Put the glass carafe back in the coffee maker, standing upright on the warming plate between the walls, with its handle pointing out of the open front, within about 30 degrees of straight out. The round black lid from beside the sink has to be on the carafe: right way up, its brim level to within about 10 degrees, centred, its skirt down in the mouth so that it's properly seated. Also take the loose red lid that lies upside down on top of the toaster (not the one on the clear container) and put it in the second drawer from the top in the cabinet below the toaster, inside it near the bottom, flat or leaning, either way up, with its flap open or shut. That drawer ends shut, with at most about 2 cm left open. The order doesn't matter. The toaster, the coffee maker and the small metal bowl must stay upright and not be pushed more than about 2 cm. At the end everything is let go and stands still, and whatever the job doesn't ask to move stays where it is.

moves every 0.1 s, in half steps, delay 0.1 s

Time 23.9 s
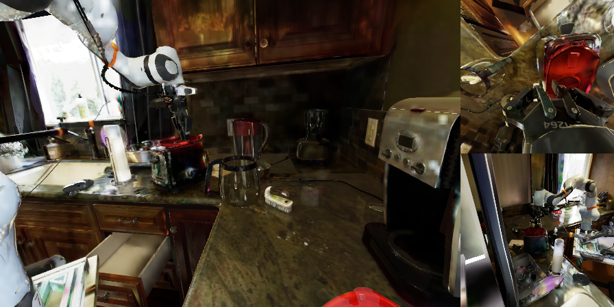C516 R449538453507600506430501572030e409450336

R511528520504494499500
R510530518504494499500
R510524518504494499500
R510518518504494499500
R511514517503494500500
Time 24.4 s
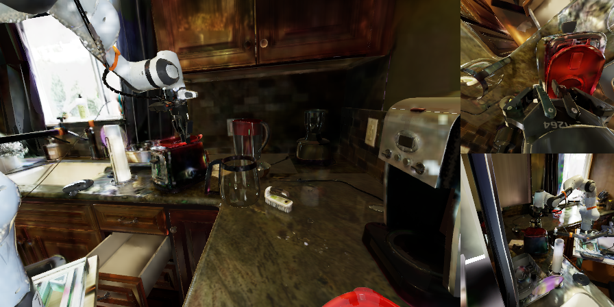C516 R449542453507600506430501571030e410450336

R510510518503494500500
R510510518503494500500
R508508516
R507506512
R505502509
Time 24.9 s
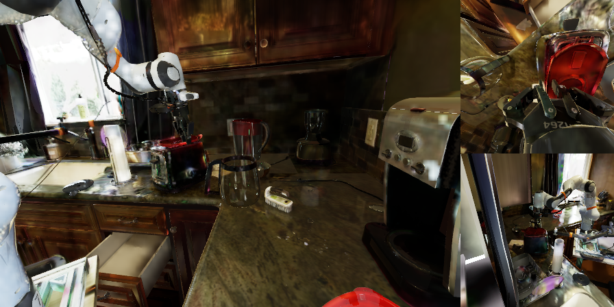C516 R449543454507599507429500570030e410450337

R503498507
R501496507
R498496504
hold
hold
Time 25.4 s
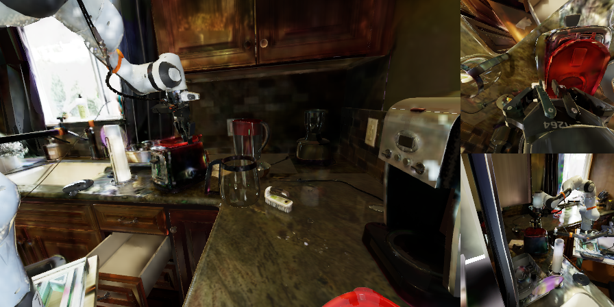C516 R450543455507599508428499570030e410451338

hold
R497500497
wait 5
R500500497500500500470
R499500498500500500470
R499498498500500500474
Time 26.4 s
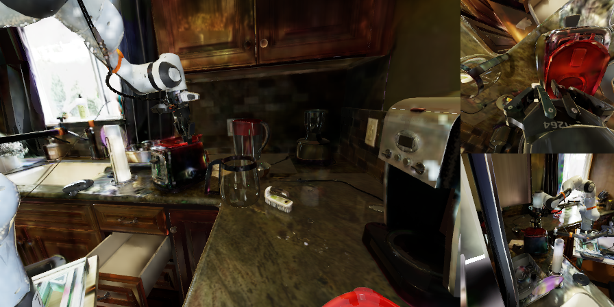C516 R450543455507599508428500570021e410451338

R499498498500500500484
R500498500500500500493
R500498500500500500495
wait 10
R500468497502500499496
R501434494
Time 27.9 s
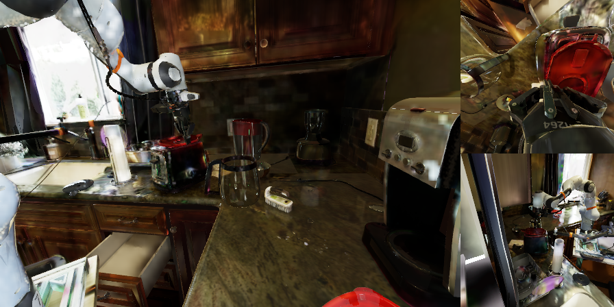C516 R450543455507599508428500570005e410451338

R499402486503500497496
R495380475
R490382456
R486390439
R478422415497506500496
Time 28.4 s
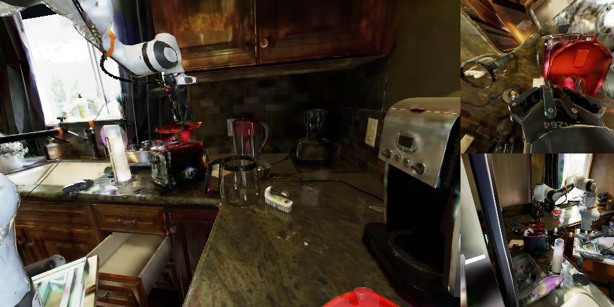C516 R450526452508599508429499570005e409448332

R471448397496512501496
R453492379494526499496
R437524363493538498496
R423546354493548495496
R416556349494550492496
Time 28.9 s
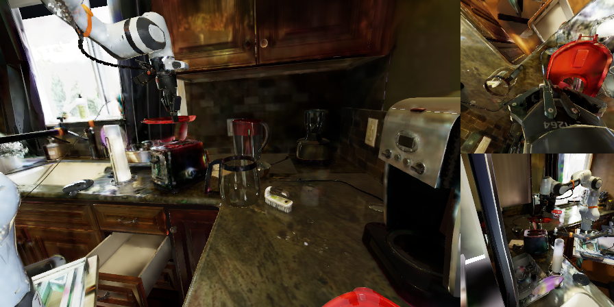C516 R443517436506600504437501578005e404444318

R416558346494552489496
R419558347496552488496
R421564353497548487496
R422572360496546488496e440516376
R421582374497542490496e445520390
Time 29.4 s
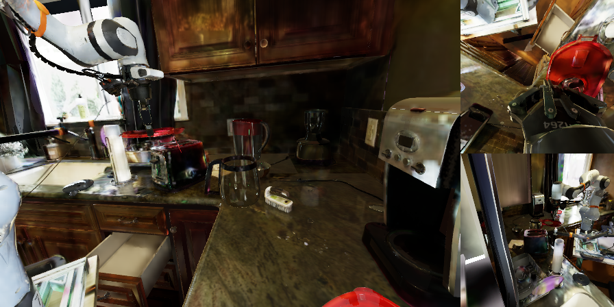C516 R426527412508600495464508593005e396443299

R420590385499540493496
R421600399501534494496
R422606414502532496496
R420616431504526499496
R416622442506522501496
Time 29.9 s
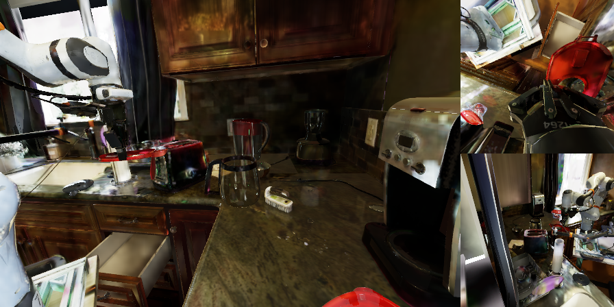C516 R409543394508599487483514598005e389446287

R414626448506520501496
R414626451506518501496
R412628455504518502496
R411630457503518503496
R404634464501518504496
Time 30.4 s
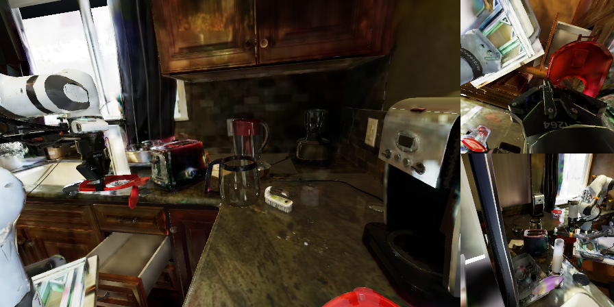C516 R392564385505599486492514599005e388446286

R400638468498520504496
R396636479497520505496
R395632488494522505496
R395626498491524508496
R394622506488526507496
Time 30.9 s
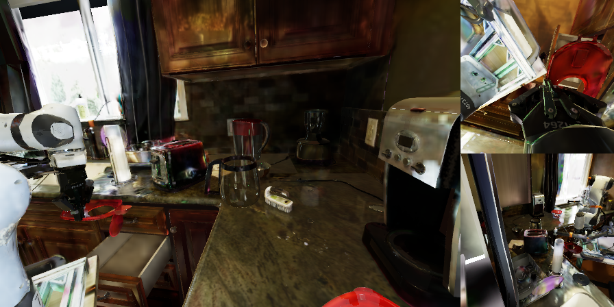C516 R373586380501599485502515599005e390444302

R394622522486526509496
R396624533485524507496
R410632542488522507496
R420640544489520509496
R445644547496518511496
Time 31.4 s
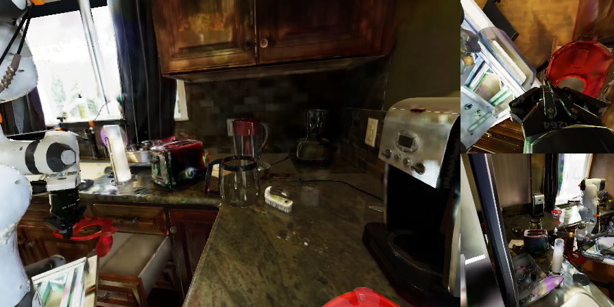C516 R355605383495598479514522597005e393449334

R468644549499518511496
R491638549506514513496
R505630550510512515496
R513622551514510517496
R518614550515506519496
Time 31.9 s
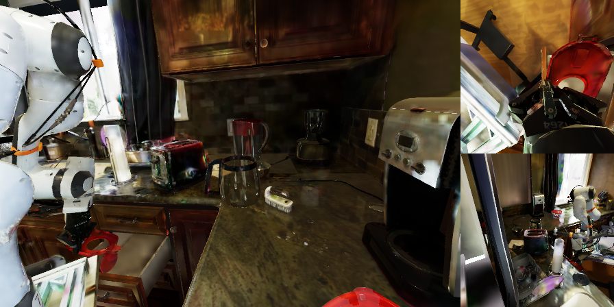C516 R351628393483597481522523595005e397466361

R515582534511502514496
R509552521508500509496
R502526509505498503496
R498510504506496501496
R497502500506494501496
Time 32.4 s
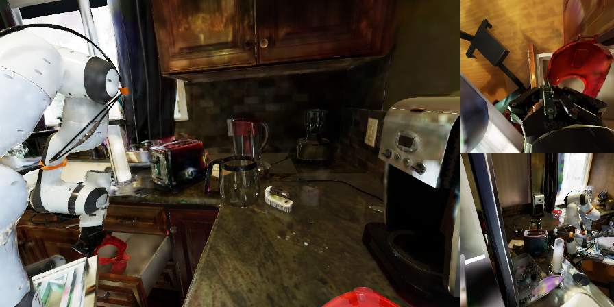C516 R353640398475596485525522595005e404478372

R497500497506494501496
R498502494
R500502490
R501502489
R504502492
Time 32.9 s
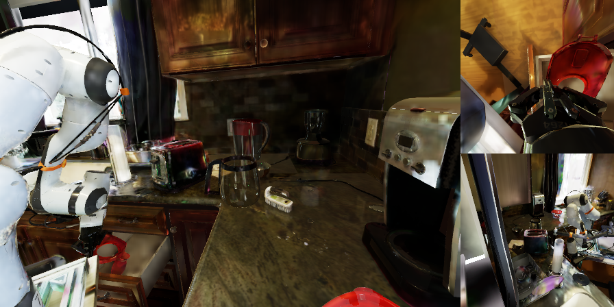C516 R352640399475596486522519596005e404478372

R505500496
hold
R504500502
R504500502
hold
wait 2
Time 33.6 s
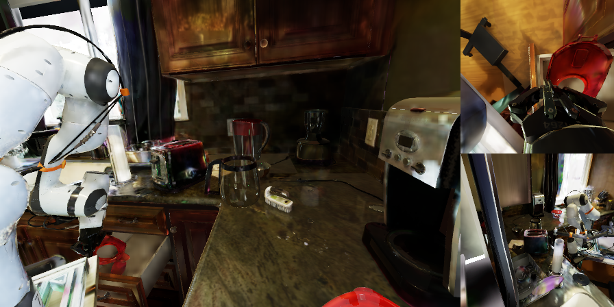C516 R353641398475596486522519596005e404479373

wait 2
R499520506497500500496
R502540509493500501496
R521548506491500502496
R540552501491500502496
R557548497491498502496
R566538498493498503496
R566534505494498505496
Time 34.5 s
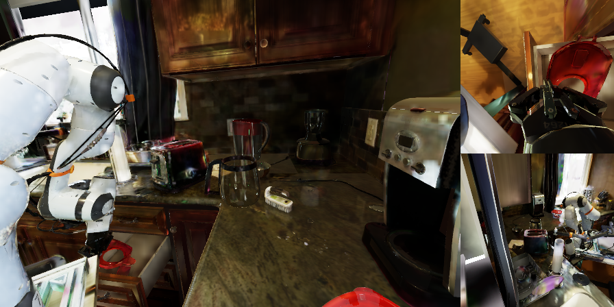C516 R359647398476596484523521595005e406483375

R563534511495498507496
R542540520498498501496
R523546525500498497496
R504556527502496490496
R491564530503496485496
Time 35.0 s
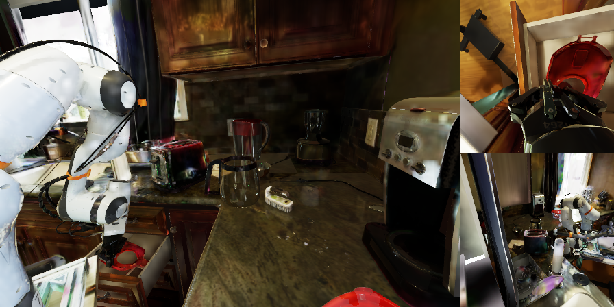C516 R370652400477596485524521595005e411487376

R493572529504496479496
R494574528505498475496
R496558521503502482496
R502554519503502482496
R507550518503504482496
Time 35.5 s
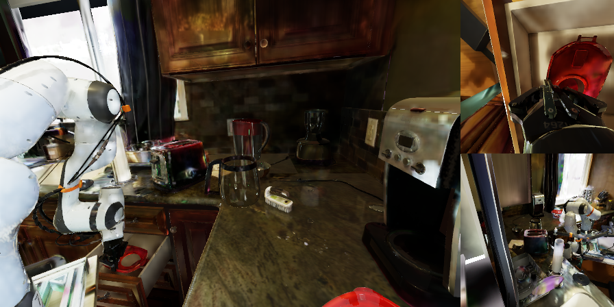C516 R370662404490599487522515596005e395493380

R512548518503504482496
R507540515503504485496
R503536513503504487496
R503534510501504489496
R506534511501506489496
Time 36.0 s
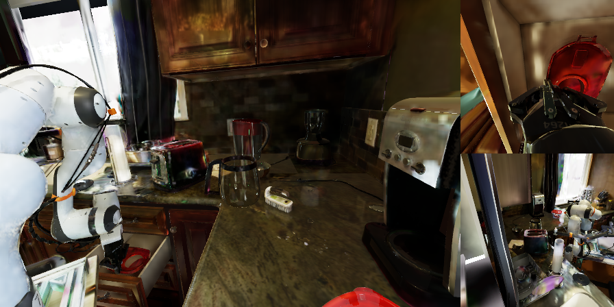C516 R372667406501599490522510597005e384497381

R508534509501506489496
R506534508501506489496
R505532506501504489496
R501526504499504493496
R500522500499506496496
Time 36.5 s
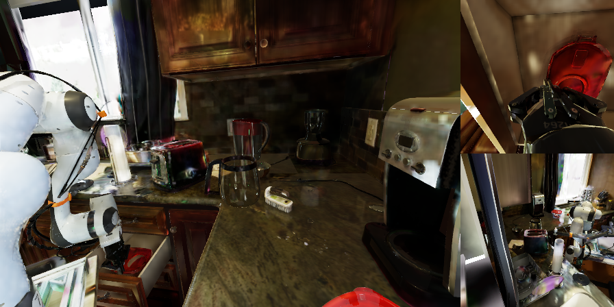C516 R373670408507599492522507597005e377500380

R499518498497506497496
R503516497499506498496
R503514497497506500496
R502514496497506500496
R499514496
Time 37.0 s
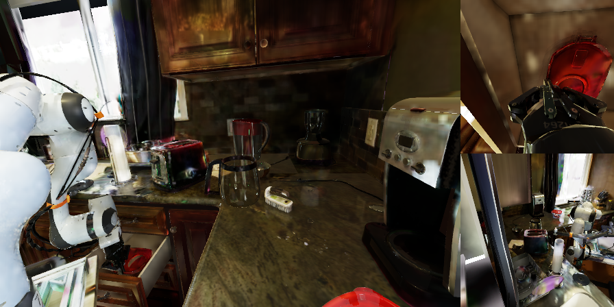C516 R373671409509599492523506597005e374502380

R499510496
R497506497
R496502498
R495498497
R495496497
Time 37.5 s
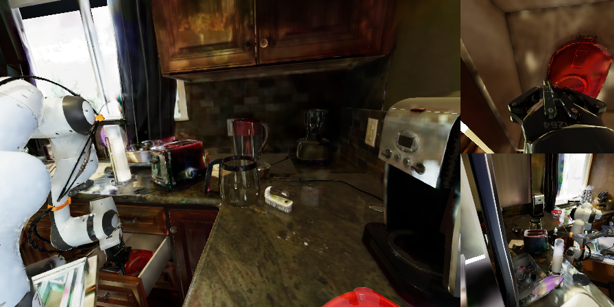C516 R374673409509599491525506597005e374503380

R496496498
R499496498
R500496500
R500496500
R502496499
R500496500
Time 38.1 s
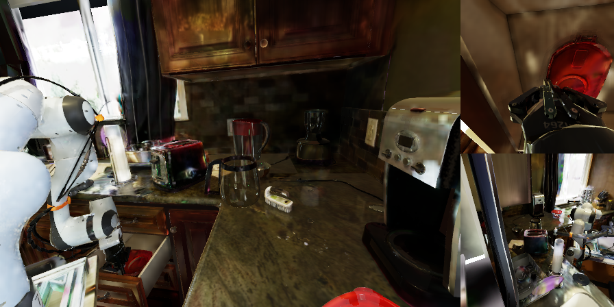C516 R373673408509599491524507597005e374503380

R500496500
R500496500
R500496500
R500496500
R500496500
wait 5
R502500496500500500514
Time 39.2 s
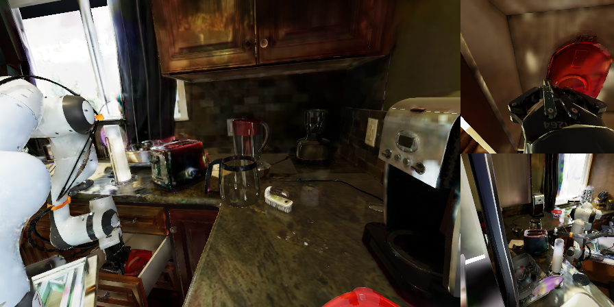C516 R373673409509599491524507597005e374503380

R502500496500500500514
R502500496500500500513
hold
hold
hold
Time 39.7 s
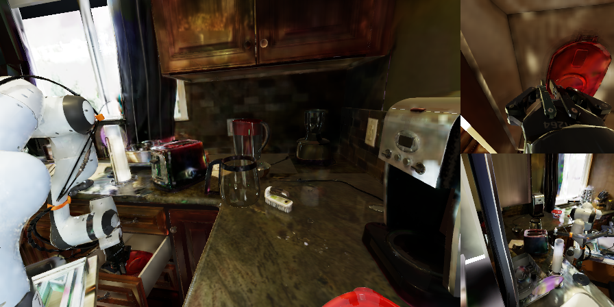C516 R373673408509599490524507597019e374503380

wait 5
R501472502
R501444502
R517416496503498507500
R532398489504494512500
R548384474505488525500
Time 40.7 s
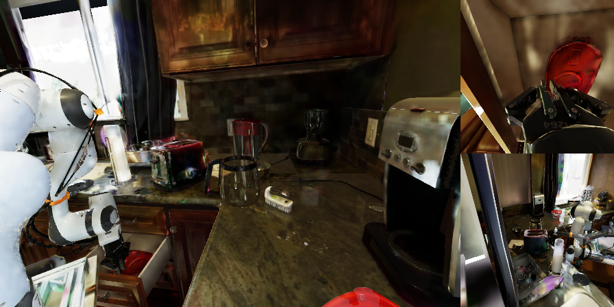C516 R374666409507599492523507597019e378497379

R559378462504484533500
R554388449503482542500
R545398441504480546500
R526414430505480547500
R508428421505480547500
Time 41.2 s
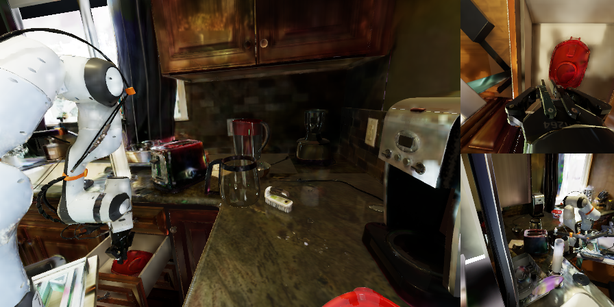C516 R383648401485599492512510599019e408481373

R501448412506482542500
R500464408506484536500
R499476416506486529500
R504486419507488528500
R509492423509490526500
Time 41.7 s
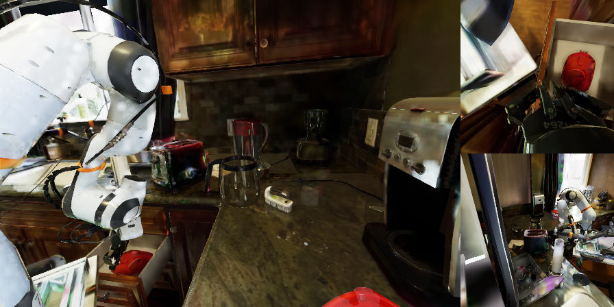C516 R386638385462592492500508600019e440478357

R513496427509490526500
R525510433510492525500
R533520442512494524500
R527524460509496521500
R520540474507498515500
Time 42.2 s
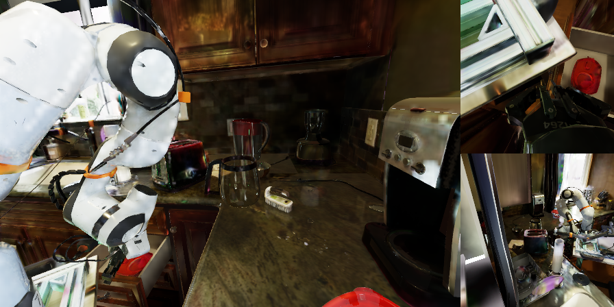C516 R392637370451587495493502600019e457481342

R513550484503498510500
R505552493501498507500
R503552503
R502552506
R503550503
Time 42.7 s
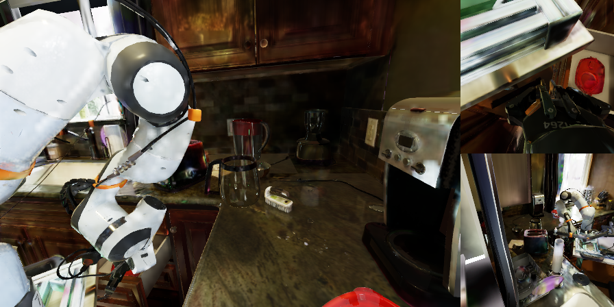C516 R395641366446584497492499600019e464487336

R503550503
R501548504
R502546506
R502546506
R502542506
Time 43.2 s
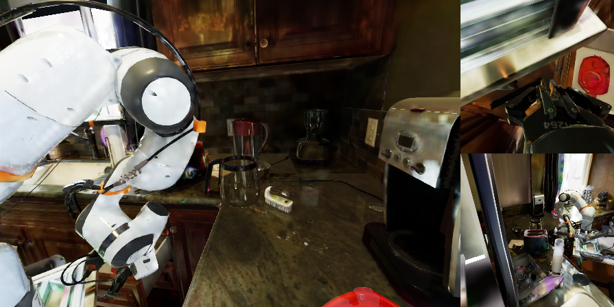C516 R395646366445583496492500600019e466492338

R502536506
R501530504
R501526504
R501524504
R501522504
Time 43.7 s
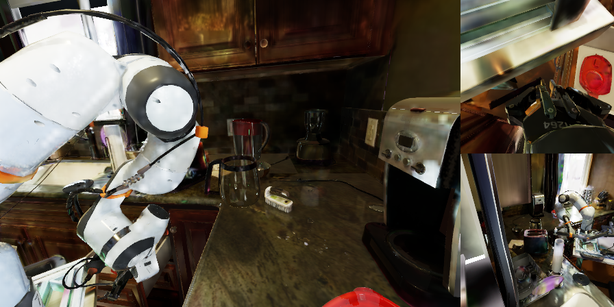C516 R395648366445583496491499600019e466494339

R499516506
R498508504
hold
hold
R503496500
